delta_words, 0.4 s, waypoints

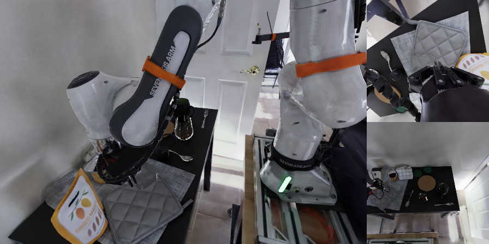R -179 455 369, 8 99 6, -69 10 -71, 6. Camera 547, -2 54 84, 100 3 0

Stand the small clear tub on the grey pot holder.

R down 10 near 50 tipaway 1 ccw 2 close 6
